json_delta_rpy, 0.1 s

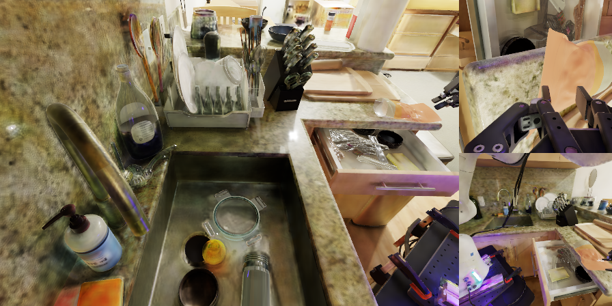R 411 -486 233, 47 53 -71, 43 56 70, 35. Camera 277 616 650, 58 -45 -68, -59 -81 3

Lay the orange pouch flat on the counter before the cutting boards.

{"arm": {"position": {"x": -4.6, "y": 24.0, "z": 7.9}, "rotation": {"roll": -3.4, "pitch": 2.0, "yaw": 0.4}, "grip": 0.39}}
